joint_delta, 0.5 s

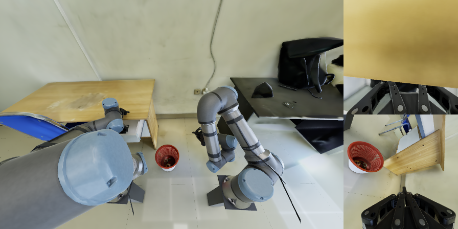R joints -54 -148 -152 89 102 -77, 400 -153 -197, 55 66 -50, 57 14 81, 0. L joints -61 -70 -143 -49 99 26, 324 422 -98, 6 21 -98, 6 -98 -20, 53. Camera -111 -2 548, 70 5 -72, 4 -100 -3

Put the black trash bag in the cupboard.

R500500500500500500499 L565493499517490567499
